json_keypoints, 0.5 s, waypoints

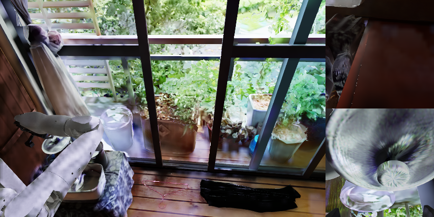R 570 134 689, 33 -10 -94, 28 96 0, 64. L 196 319 845, -2 1 -100, -5 100 1, 89. Camera -262 -742 1707, 73 13 -67, 12 -99 -7
{"right": {"points": [530.0, 145.8, 801.3, 557.9, 94.2, 688.5, 581.5, 174.5, 688.7]}, "left": {"points": [198.9, 317.5, 964.6, 193.0, 373.5, 845.4, 198.9, 264.5, 844.0]}}

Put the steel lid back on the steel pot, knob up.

{"right": {"points": [536.6, 157.8, 798.8, 565.1, 106.8, 686.0, 588.1, 187.0, 686.4]}}
